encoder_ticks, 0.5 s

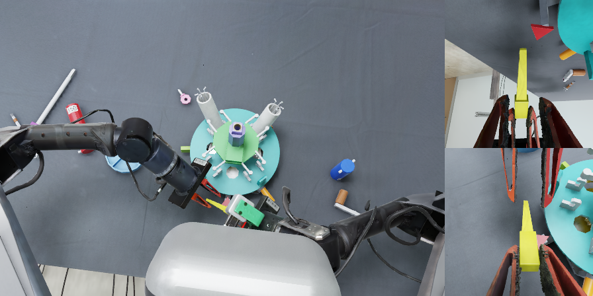R joints 11 148 -27 -63 -77 53, 251 1 149, 28 64 -71, 90 -43 -3, 14. L joints -23 138 -56 -10 52 -136, 279 57 148, -31 -63 -71, 90 -44 0, 23. Camera 159 23 1027, 26 3 -96, 10 -99 0
2168,3732,1739,1331,1172,2646,14,1783,3615,1413,1936,2636,503,23

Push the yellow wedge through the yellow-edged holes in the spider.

2221,3699,1763,1368,1208,2664,0,1762,3638,1400,1943,2693,609,42
